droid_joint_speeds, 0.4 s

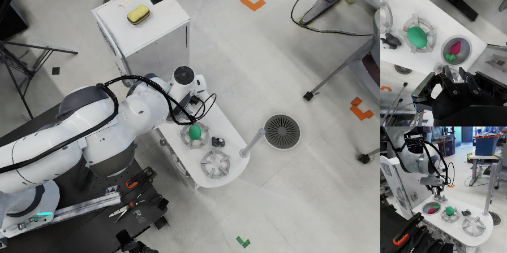R joints -16 68 23 -92 -33 157 -5, 651 109 137, 6 16 -99, -48 87 11, 46. Camera 386 -348 1366, 17 26 -95, 84 -55 0

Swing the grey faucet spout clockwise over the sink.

[0.00, 0.00, 0.00, 0.01, 0.02, 0.00, -0.02, 0.47]
